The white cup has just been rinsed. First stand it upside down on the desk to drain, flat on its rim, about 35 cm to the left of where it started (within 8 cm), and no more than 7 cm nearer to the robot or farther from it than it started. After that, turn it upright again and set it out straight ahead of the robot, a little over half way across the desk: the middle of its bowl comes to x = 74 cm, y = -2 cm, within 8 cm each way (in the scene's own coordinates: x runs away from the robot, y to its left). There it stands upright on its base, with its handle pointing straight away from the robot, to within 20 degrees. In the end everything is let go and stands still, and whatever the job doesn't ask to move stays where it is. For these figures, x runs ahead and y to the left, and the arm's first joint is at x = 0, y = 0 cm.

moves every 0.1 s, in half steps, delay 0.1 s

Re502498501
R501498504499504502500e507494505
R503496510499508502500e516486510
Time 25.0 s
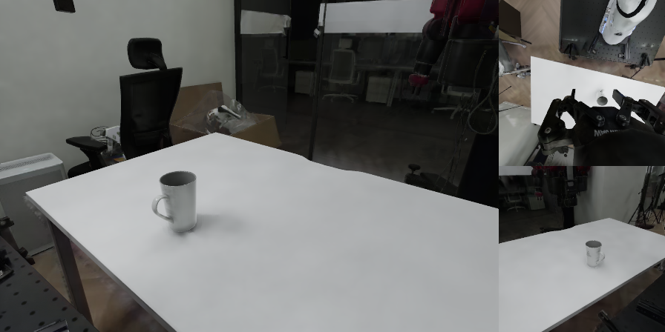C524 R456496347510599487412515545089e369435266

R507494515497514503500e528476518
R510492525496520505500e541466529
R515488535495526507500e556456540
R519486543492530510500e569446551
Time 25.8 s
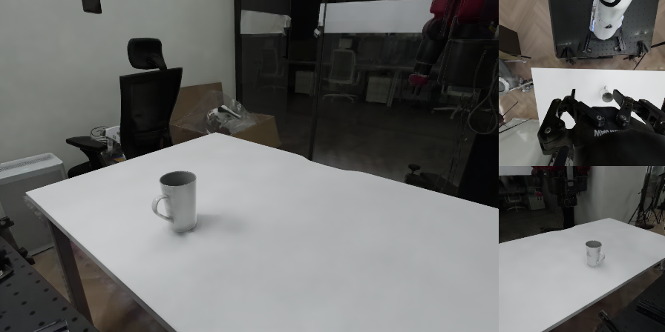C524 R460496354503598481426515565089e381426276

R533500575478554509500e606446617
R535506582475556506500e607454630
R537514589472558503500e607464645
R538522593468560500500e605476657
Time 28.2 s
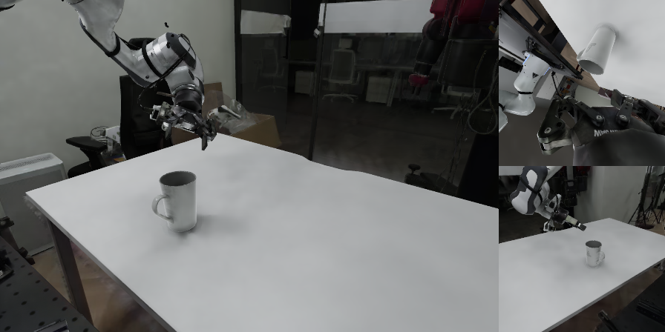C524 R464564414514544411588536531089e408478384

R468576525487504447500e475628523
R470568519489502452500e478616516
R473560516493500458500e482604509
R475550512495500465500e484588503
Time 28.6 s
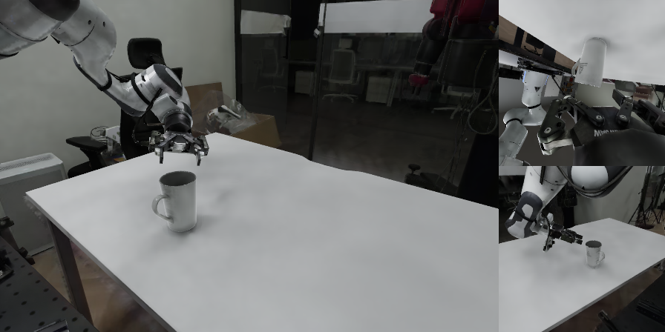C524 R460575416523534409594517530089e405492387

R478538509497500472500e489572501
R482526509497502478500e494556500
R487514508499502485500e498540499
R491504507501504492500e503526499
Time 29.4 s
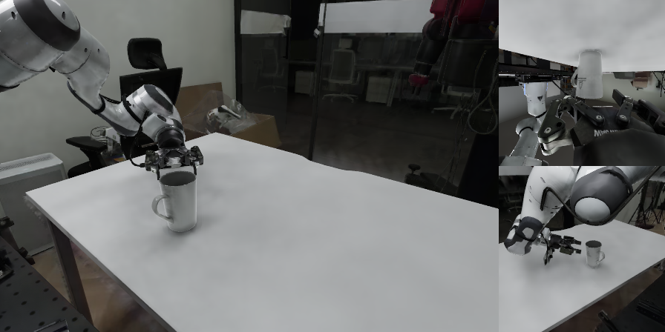C524 R458583416530527409595501531089e402504387

R492496504
R495498502
hold
hold
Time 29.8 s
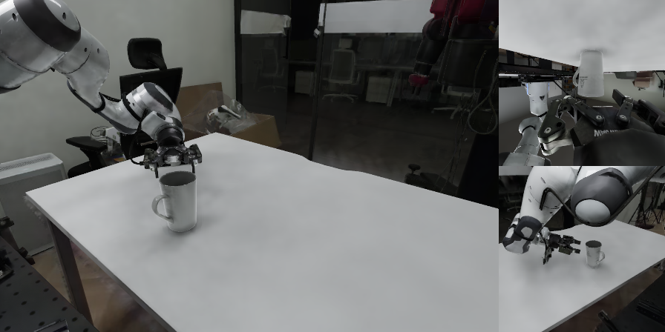C524 R456582417529528408595500530089e402505387

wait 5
R503502492
R503504486
R509512469499502502500
R516520453499506502500
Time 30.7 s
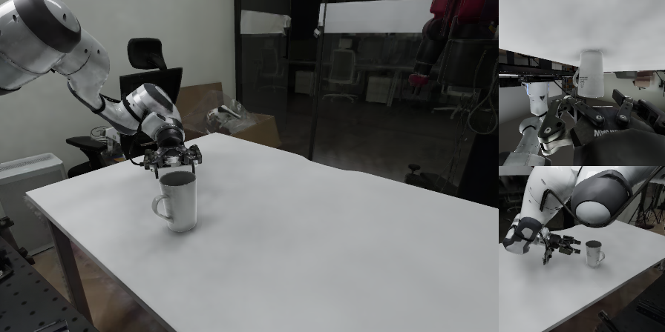C524 R457582416529527408595500530089e402505387

R519528439502506501500
R519530433504506501500
R512522441504504501500
R505516449
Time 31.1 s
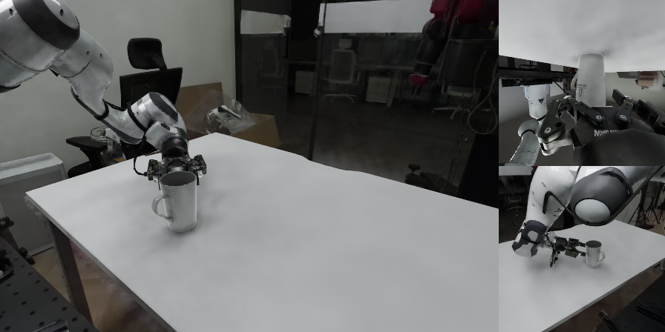C524 R460588409527525407596500527089e402504387

R500512456
R499512461505500504500
R497512465505500504500
R498510470505500504500
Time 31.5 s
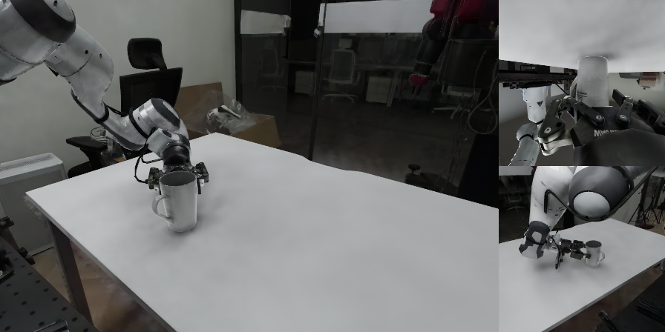C524 R462590404526525407596500527089e400501387

R499508472505500504500e475468500
R498508476505500504500e475472500
R500508477
R500510477502496505500
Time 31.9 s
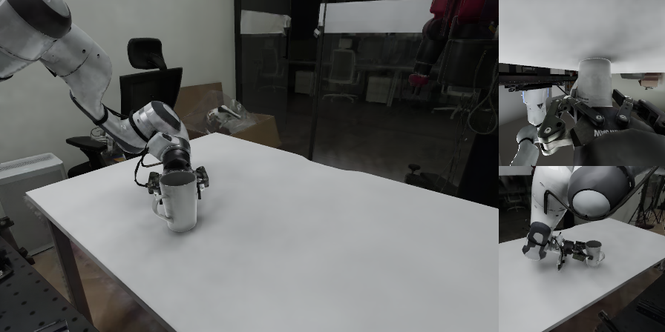C524 R462592401525526407597499525089e399500387

R500508481502496505500
R501504485502498505500
R499500489502498505500
R501500492504498506500
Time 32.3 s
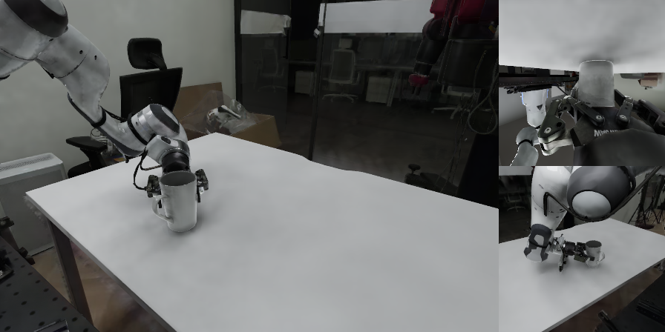C524 R462593399525525407597498526089e397500387

R500500494504498506500
R498500493504498506500
R497498490502498505500
R497496490
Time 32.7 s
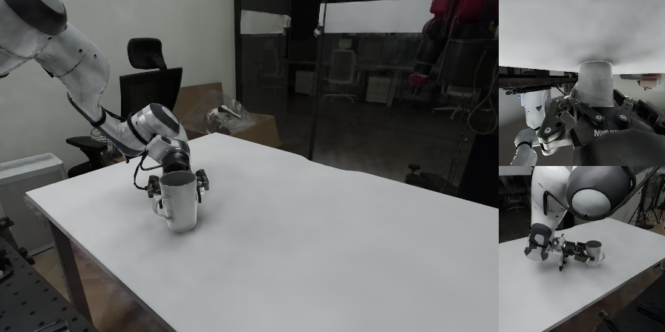C524 R462594399526527407596498527089e397499387

R498498493
R499500496
hold
hold
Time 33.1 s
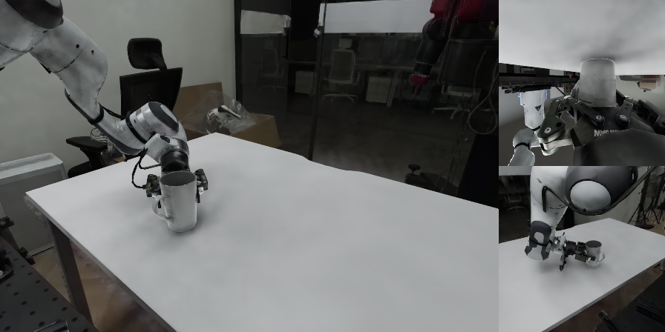C524 R462593398526528407596500527089e396496387

hold
hold
hold
hold
hold
R503500503
R503500503
R503500503
R503500503
R503500503
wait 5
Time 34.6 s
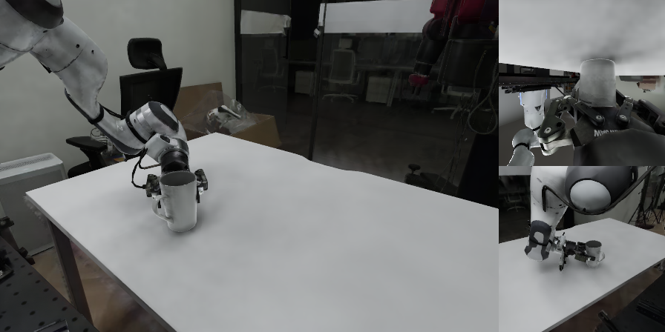C524 R462593398526528408596500527089e396496387

hold
hold
hold
R501500498498500499460
R501498498498500499460
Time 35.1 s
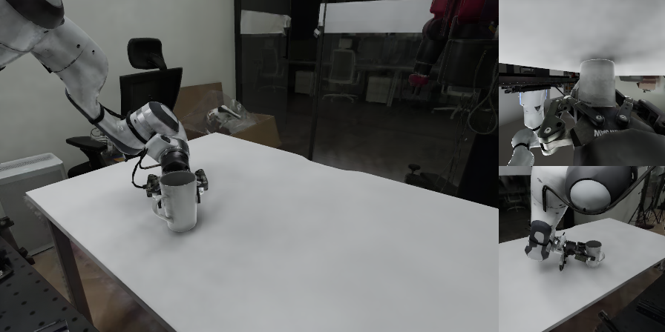C524 R462593398526528408596501527087e397496387

R501498498498502499460
R498498499500502500460
R498498499500502500460
R498498499500502500460
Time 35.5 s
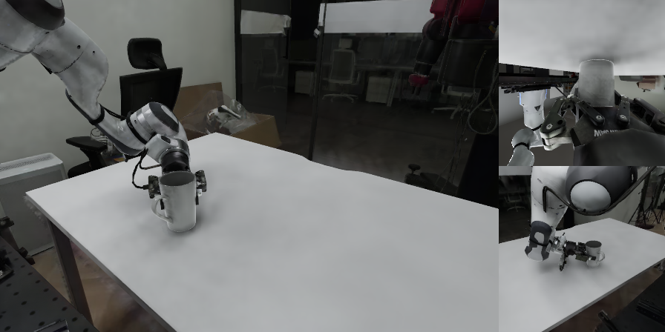C524 R462593398526528408596500527078e397496387

R493478502501500503490
R490460505
R479448512514498515490
R468436519526496528490
R457432521536496538490
R444434515542496544490e469326462
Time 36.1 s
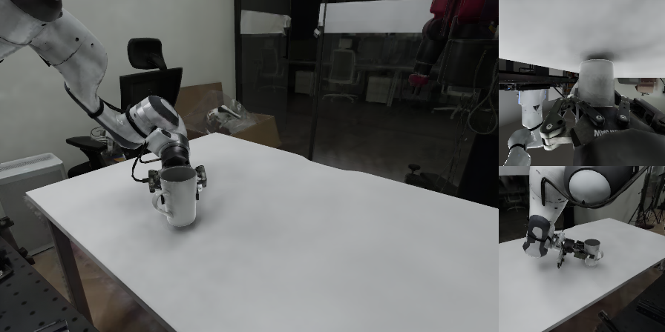C524 R462589403526536410595505530078e396489386

R431442510544496549490e473324450
R424450506544496549490
R420456504544496549490
R418462505544496549490
